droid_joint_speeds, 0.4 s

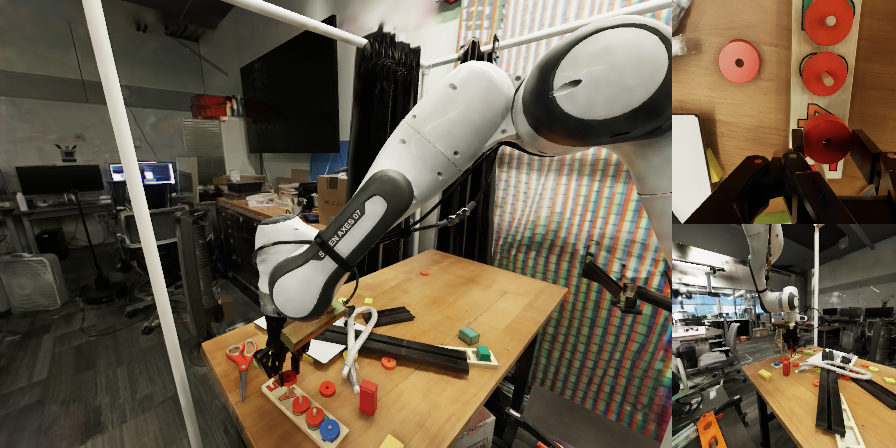R joints 11 27 13 -114 -10 140 22, 560 243 66, 0 -1 -100, -13 99 -1, 36. Camera 128 479 525, 73 -64 -26, -66 -75 -1

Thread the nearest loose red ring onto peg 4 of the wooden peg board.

[0.00, 0.00, 0.00, 0.00, 0.00, 0.00, 0.00, 1.00]
